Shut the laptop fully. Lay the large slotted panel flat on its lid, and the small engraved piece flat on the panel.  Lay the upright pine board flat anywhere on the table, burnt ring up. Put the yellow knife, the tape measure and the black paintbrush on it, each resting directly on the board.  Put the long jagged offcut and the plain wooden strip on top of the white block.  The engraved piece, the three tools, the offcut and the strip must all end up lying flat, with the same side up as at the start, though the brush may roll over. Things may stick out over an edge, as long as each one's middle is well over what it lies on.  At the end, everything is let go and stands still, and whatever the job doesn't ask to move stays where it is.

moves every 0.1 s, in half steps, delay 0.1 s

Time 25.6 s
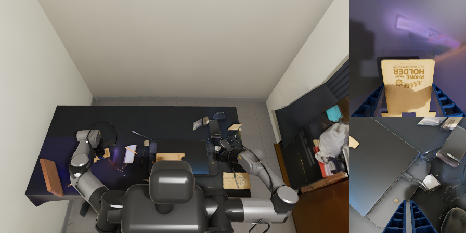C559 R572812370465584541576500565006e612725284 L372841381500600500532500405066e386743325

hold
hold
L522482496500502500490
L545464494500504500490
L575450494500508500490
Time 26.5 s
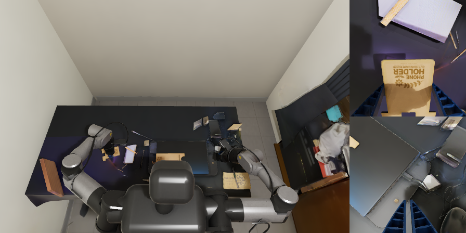C559 R572812370465584541576500565006e612725284 L396829379500600500527500404067e382734323

L633494489500514500490
L636500487500514500490
L634498487500514500490
L634498487500514500490
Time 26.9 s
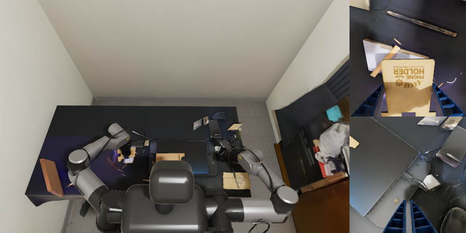C559 R572812370465584541576500565006e612725284 L423828376500600499520500402067e389735330

L633498489500512500490
L634500487500512500490
L632500487500512500490
L631498489500512500490
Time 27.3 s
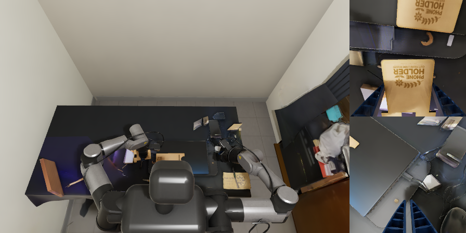C559 R572812370465584541576500565006e612725284 L451828373500600499512499401067e403738338

L631498489502512500490
L633498489502512500490
L634498487500512500490e616490524
L607518491500510500490e603494512
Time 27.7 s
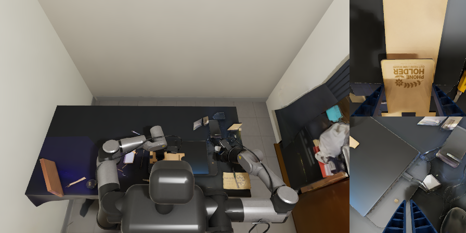C559 R572812370465584541576500565006e612725284 L482828370500600499503499400067e425742345

L583536497502508500490
L538546497
L516546499
L498532502500500502518
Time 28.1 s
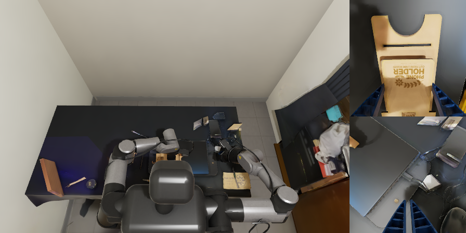C559 R572812370465584541576500565006e612725284 L493835369501600500499500400067e438743345

L500514496500500500518e508492501
L500504500500500500515e504486504
L496500504
hold
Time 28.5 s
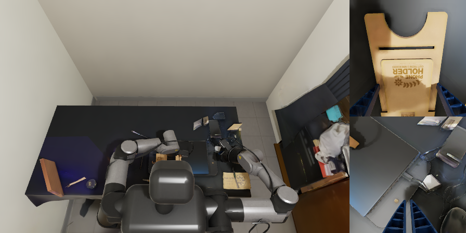C559 R572812370465584541576500565006e612725284 L492838369500600500500500400083e440743345

hold
hold
L492472499
L484446497
L440446495500510500500
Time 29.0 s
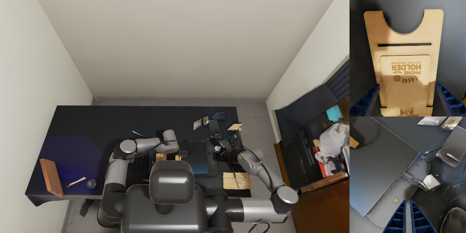C559 R572812370465584541576500565006e612725284 L491835369500600499499499400083e437741345

L403460486500518502500
L371472479500518504500
L366474475498520504500
L361474477498520504505e386452469
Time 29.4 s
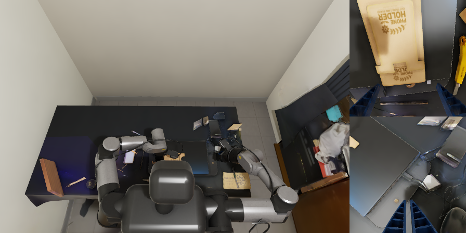C559 R572812370465584541576500565006e612725284 L468825365498600499485499401083e415732344

L365474477500518504505e391450459
L365474477500518504500
L366474475500520504500
L364474475498518504500
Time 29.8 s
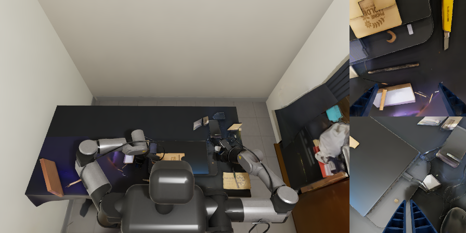C559 R572812370465584541576500565006e612725284 L440820360495600499469498405087e394723333

L364474475498518502500
L366474475500518502500
L364474473500518504500
L364474473500518504506
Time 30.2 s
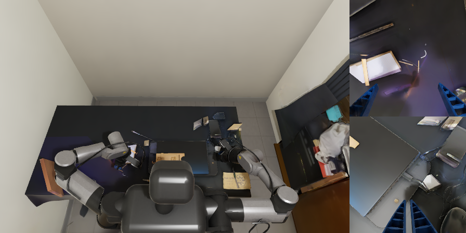C559 R572812370465584541576500565006e612725284 L413814356493600500454497411087e378714316

L366474473500518504506
L368474473500516504505
L368474475500514504500
L372474475502514504500
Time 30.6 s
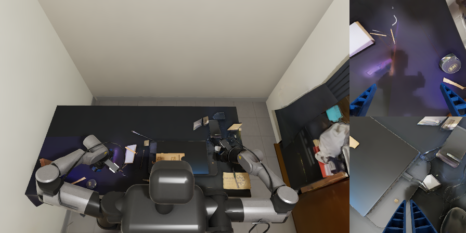C559 R572812370465584541576500565006e612725284 L389809351491600500443495418093e371708300

L374476476502516504500
L376476476500514504500
L378476476500514504500
L381476478502514502500
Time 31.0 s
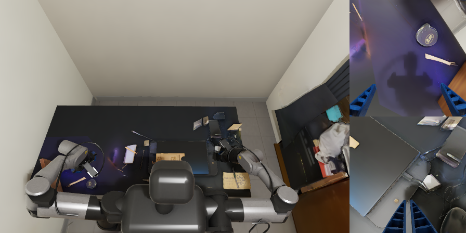C559 R572812370465584541576500565006e612725284 L364804347489599502432494427093e369703288

L384478476502512502500
L386478477502512504505
L388478477500514504505
L389478479500514504500
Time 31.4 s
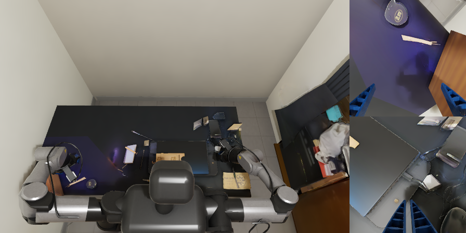C559 R572812370465584541576500565006e612725284 L341799343488599505423494437096e369702283

L392480477500512504500
L397480478500512502500
L401480478502512502500
L415484481502508504500
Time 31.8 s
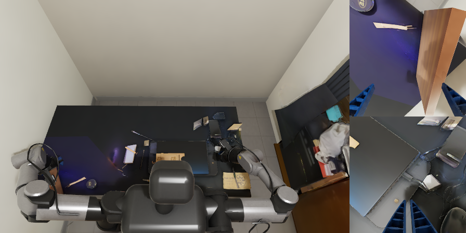C559 R572812370465584541576500565006e612725284 L319794340487599507416493446098e369703285

L429488482500506504500
L465496491
L489500493
hold
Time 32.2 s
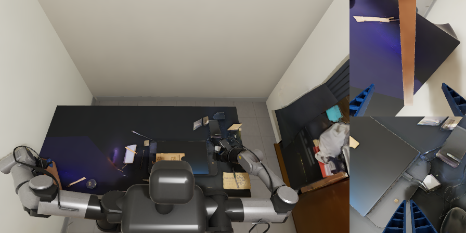C559 R572812370465584541576500565006e612725284 L308792338486599509414492450098e368706290

hold
L494522498498500498476
L490544497498500498476
L486558499498500502465
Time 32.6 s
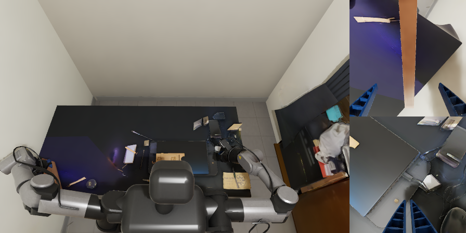C559 R572812370465584541576500565006e612725284 L308795338487599509414493450082e368708292

L486564497498500502477
L490558497498500500480
L490548497498500500491
L492524497500500502460
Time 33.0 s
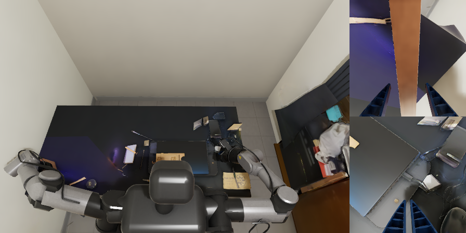C559 R572812370465584541576500565006e612725284 L306807338487599508414493450049e368715297

L496508496500500502460e497508494
L498500498500500500467
L500500500500500498484
L500500500500500500484
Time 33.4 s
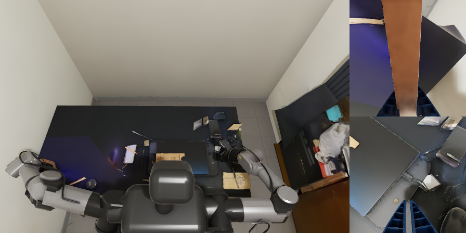C559 R572812370465584541576500565006e612725284 L305809338486599508413492450018e368717297

L500500500500500500484
L500480500
L500462500
L496450504
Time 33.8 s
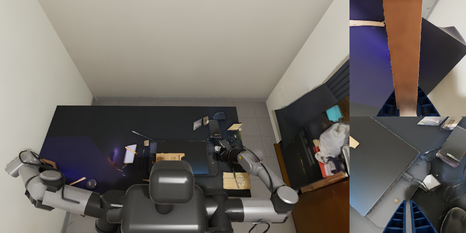C559 R572812370465584541576500565006e612725284 L306806337487599507413492451018e368716297

L496450506
L498470504
L496486504
L498496502
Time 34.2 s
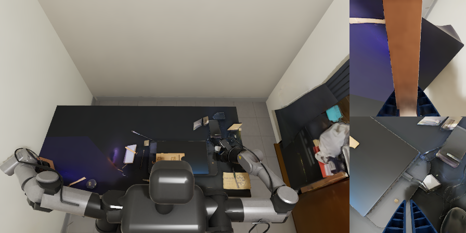C559 R572812370465584541576500565006e612725284 L305800338487599507413492451018e368713295

L496496504
L496496504
L498496502
hold
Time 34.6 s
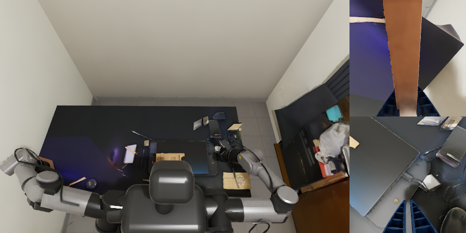C559 R572812370465584541576500565006e612725284 L305800338487599508413492451018e368713296

hold
L496498502
hold
hold
